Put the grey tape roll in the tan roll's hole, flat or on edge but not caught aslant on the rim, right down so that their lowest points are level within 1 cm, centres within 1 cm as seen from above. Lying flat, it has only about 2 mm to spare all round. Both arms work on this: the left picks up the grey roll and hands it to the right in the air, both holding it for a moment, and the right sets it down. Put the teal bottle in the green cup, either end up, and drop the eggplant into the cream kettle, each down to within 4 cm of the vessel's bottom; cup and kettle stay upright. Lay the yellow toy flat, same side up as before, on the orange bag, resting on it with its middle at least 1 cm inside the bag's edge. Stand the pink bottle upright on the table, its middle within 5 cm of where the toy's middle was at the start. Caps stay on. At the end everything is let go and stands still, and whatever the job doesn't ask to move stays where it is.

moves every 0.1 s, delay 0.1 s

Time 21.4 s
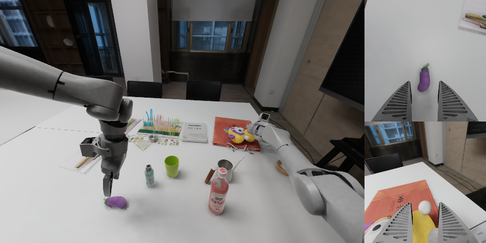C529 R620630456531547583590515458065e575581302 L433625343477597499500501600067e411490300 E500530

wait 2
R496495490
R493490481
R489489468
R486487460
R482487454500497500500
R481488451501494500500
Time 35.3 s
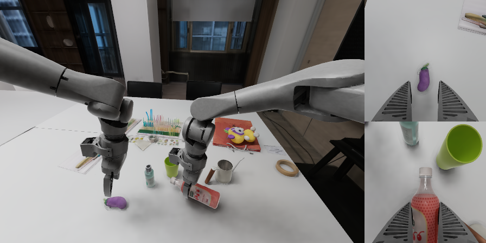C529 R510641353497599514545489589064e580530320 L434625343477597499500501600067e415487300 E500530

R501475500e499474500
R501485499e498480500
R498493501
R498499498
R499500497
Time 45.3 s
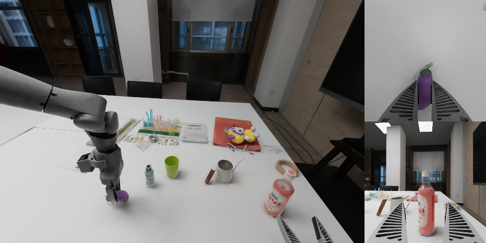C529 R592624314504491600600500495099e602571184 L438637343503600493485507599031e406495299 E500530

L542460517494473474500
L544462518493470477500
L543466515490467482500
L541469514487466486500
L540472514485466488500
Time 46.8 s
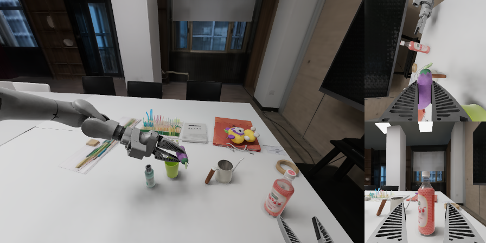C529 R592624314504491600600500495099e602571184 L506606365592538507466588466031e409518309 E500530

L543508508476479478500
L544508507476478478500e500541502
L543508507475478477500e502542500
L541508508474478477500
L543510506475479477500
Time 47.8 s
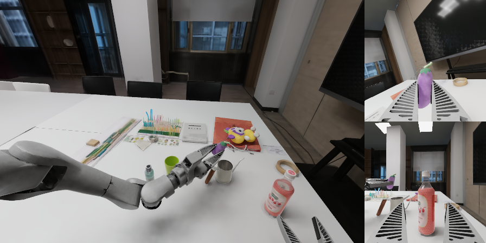C529 R592624314504491600600500495099e602571184 L548608380573495568568520429031e425556313 E500530

L532511497483488485500
L518506498491493492500
L509503496496498497500e505511496
L500502501e497505497
L499502500
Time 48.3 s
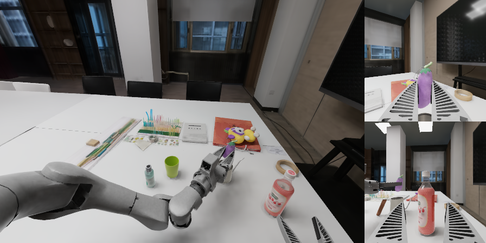C529 R592624314504491600600500495099e602571184 L556610379564497576576500436031e434567311 E500530

hold
hold
hold
L499505500
L499509500
L500516499
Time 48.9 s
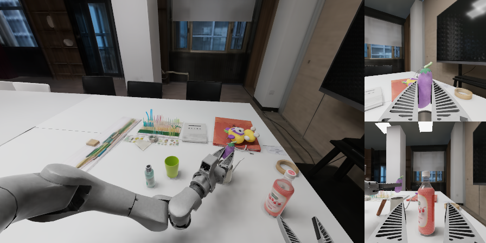C529 R592624314504491600600500495099e602571184 L555613379564497576577501436031e434570309 E500530

L501520498e503521488
L501522497e503523486
L499528496
L500522497
L501515498
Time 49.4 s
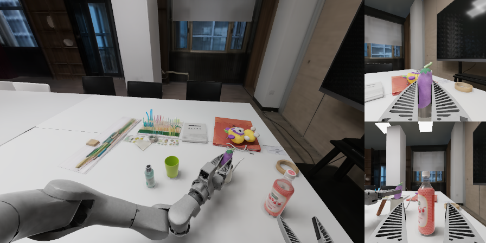C529 R592624314504491600600500495099e602571184 L555623379564497576576501436031e436576306 E500530

L501507498501501499532
L501502499501501499532
L501499500500500499519
L501498500
L501498500
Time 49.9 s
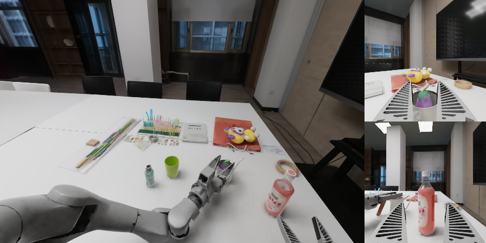C529 R592624314504491600600500495099e602571184 L555625378565497576576501435061e437578305 E500530

hold
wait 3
L494493493
L488485486
L476481481500498501500
L466478480500496502500
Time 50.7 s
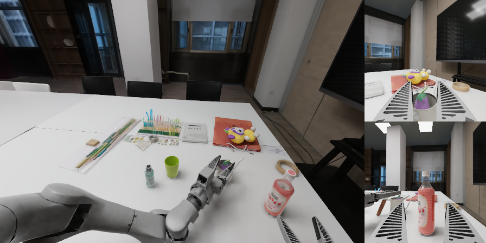C529 R592624314504491600600500495099e602571184 L551620373564496577577499436061e430576303 E500530

L454482480499493502500e450496480
L445485483498490502500e448501470
L436499481496487503500
L435499482496486503500
L435497484496486503500e460501460
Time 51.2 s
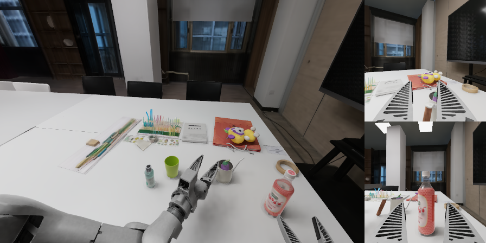C529 R592624314505491600600500495099e602571184 L525612364549500587587498451061e410575292 E500530

L436497484496486502500e457508443
L434510483495485503500
L434519483493485503500
L435524488493485503500
L437527490493484503500
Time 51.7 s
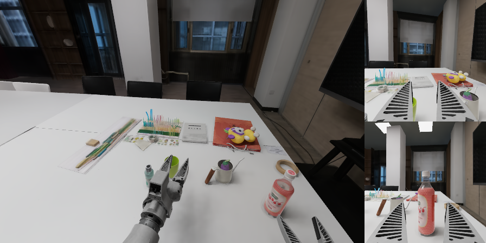C529 R592624314505491600600500495099e602571184 L493608362524504597597498476061e395577268 E500530

L440529491493484503500e493512442
L444531490492485502500
L456528490493488502500
L464523493494490501500
L480516495496495501500
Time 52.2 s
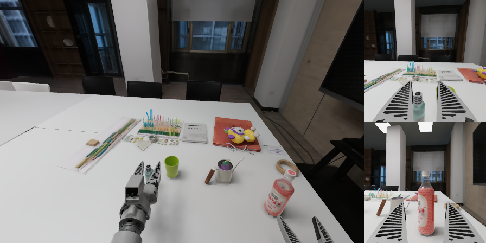C529 R592624314505491600600500495099e602571184 L466615362499511599600500501061e392580248 E500530

L494511496
L500505499e501502495
L500503500e501502496
L501504498
L501502499
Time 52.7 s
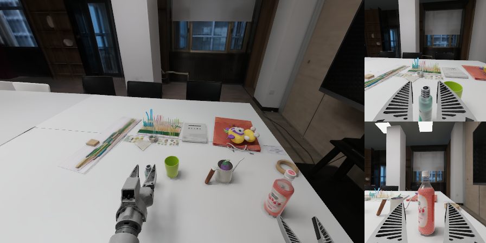C529 R592624314505491600600500495099e602571184 L464618361497514599600500503061e393581244 E500530

hold
hold
hold
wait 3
L500502503
L500504506
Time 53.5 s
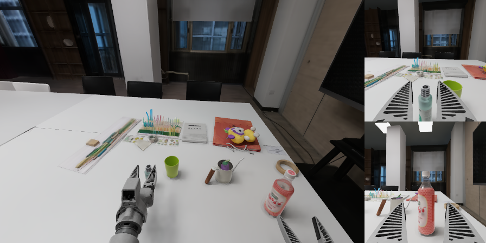C529 R592624314505491600600500495099e602571184 L464619362498514599600501502061e394582243 E500530

L500506511e510513488
L500508514e513516485
L501516509
L501513510
L500507512e513513490
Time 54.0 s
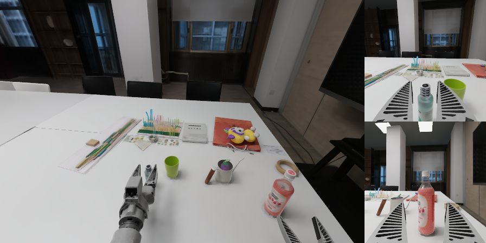C529 R592624314505491600600500495099e602571184 L464623368498513599600501502061e397587239 E500530

L500504511e514514486
L501508502499499499461
L501505500500499499461
L501501500500500499479
L501500500500500499495e504503493
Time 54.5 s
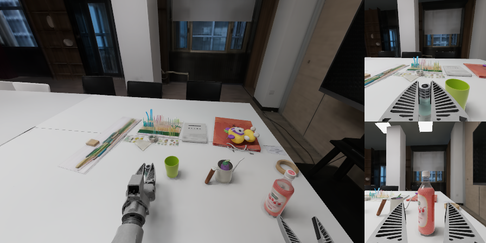C529 R592624314505491600600500495099e602571184 L464624370497513599600501503028e400590237 E500530

L500500500500500499495e503503493
L501501499499500499495
L500500500500500500505
hold
hold
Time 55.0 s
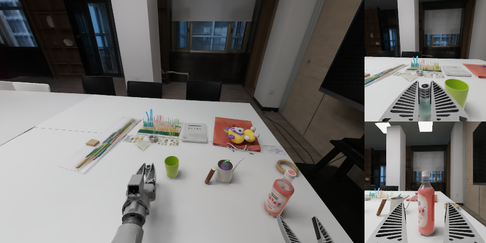C529 R592624314505491600600500495099e602571184 L464624370497513599600500502028e401590236 E500530

hold
hold
L499489499
L499477499
L498462498
L498454497e497495482
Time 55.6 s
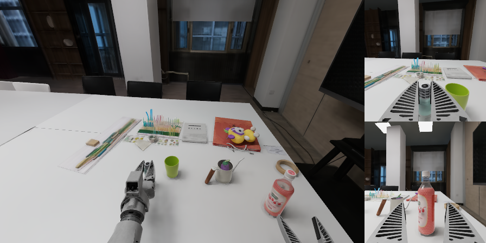C529 R592624314505491600600500495099e602571184 L463616370497513599600500503028e400589234 E500530

L501451498e502499479
L504457496
L511465502499503499500
L516471507500504500500e510510501
L524482515500505500500e518518507
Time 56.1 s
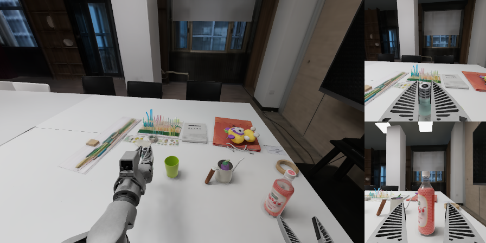C529 R592624314505491600600500495099e602571184 L467596371501514599600501499028e401590234 E500530

L529490519500506499500
L532494522501506500500
L532496522501506500500
L531495523502506500500e516513523
L530495522501506500500e516511522
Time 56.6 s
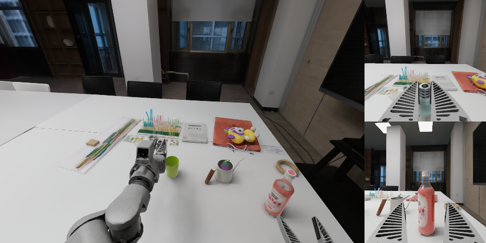C529 R592624314505491600600500495099e602571184 L481596380511514598599500489028e407595241 E500530

L525496518501505500500
L521495515501504500500
L512496509
L504496505
L502498501
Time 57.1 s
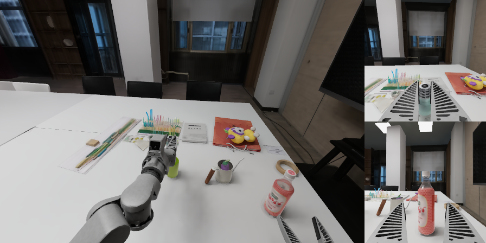C529 R592624314505491600600500495099e602571184 L489595385516514598599501484028e411598248 E500530

L502498500
L502498500
L501498501
L501498500
hold
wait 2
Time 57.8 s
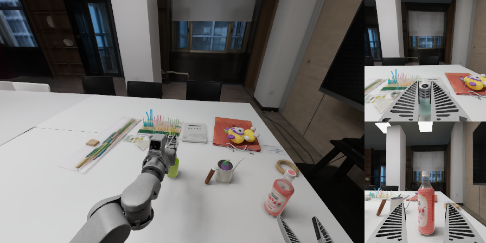C529 R592624314505491600600500495099e602571184 L490595385516514598599501484028e411598248 E500530

hold
L500509500
L500519500
L499532500
L498540500
L498542500
L498540499
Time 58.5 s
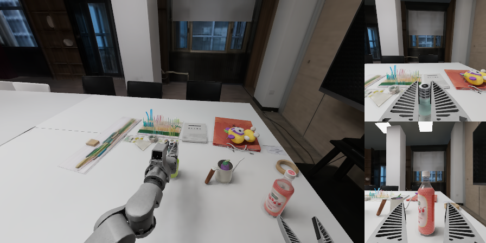C529 R592624314505491600600500495099e602571184 L490609386516514598599501483028e412599246 E500530

L498533499
L498528499
L498519500
L499514499
L500506499501500499529e504503494
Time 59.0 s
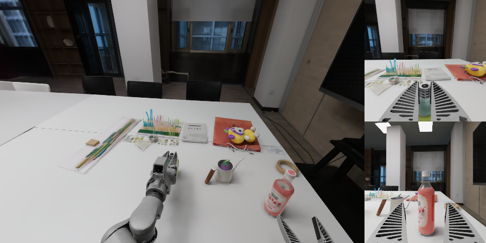C529 R592624314505491600600500495099e602571184 L490622385516514598599501484028e413600245 E500530

L500503499500500499529e503502495
L498501500500500500519
L498502499
L499502499
L499502499
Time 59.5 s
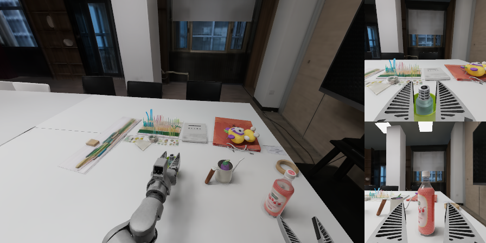C529 R592624314505491600600500495099e602571184 L490622385517513598599500483055e413600244 E500530

L499501500
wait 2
L498491496
L498480492
L495476496498500500500
L492477502497500500500
L486485518495500501500
L482493532493500501500
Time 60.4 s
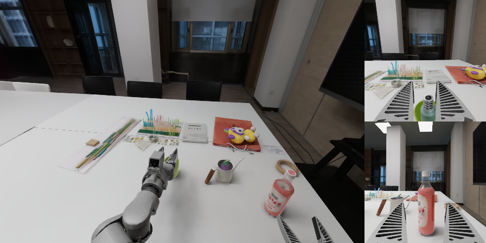C529 R592624314505491600600500495099e602571184 L486613386516518597599500484055e410598246 E500530

L479500547492500502500
L477506554491501502500
L474509557490500502505
L474511557491500501505e508493545
L475515555491500501513e508491543
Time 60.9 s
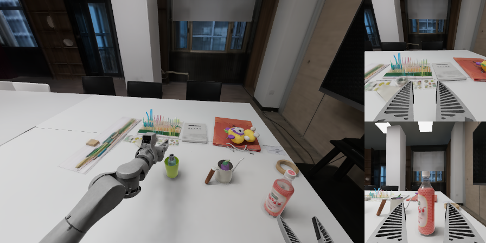C529 R592624314505491600600500495099e602571184 L473618411515534593599501483058e410594263 E500530

L474521552491500501511
L473523551492500501519
L472525550492500501514
L473524549492500501519
L472520549493500501513
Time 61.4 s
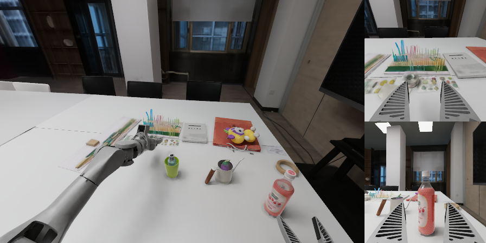C529 R592624314505491600600500495099e602571184 L459634434515550586599500483085e413586283 E500530

L477514542495500501515
L481508536497499501509
L492501522499499500505
L500494511
L504494504
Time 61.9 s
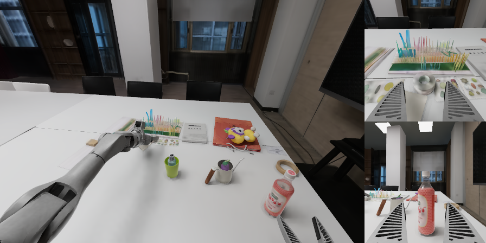C529 R592624314505491600600500495099e602571184 L451640447513555582599500484098e417577296 E500530

L503496502
L503497501
L503497502
L503497501
L502498501
hold
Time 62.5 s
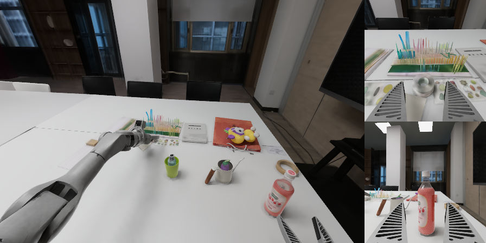C529 R592624314505491600600500495099e602571184 L451639448514555583599500484098e417576297 E500530

hold
hold
L500504503
L500508507
L500511512
L500512515
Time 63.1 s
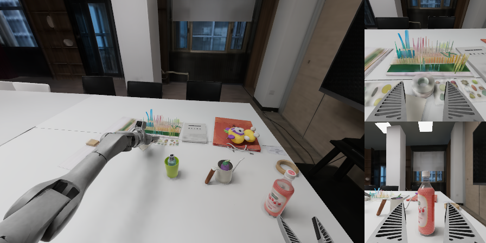C529 R592624314505491600600500495099e602571184 L451644451514555583599500484098e420574300 E500530

L501512516
L501512516
L502509514
L501506512
L502502507500501500467
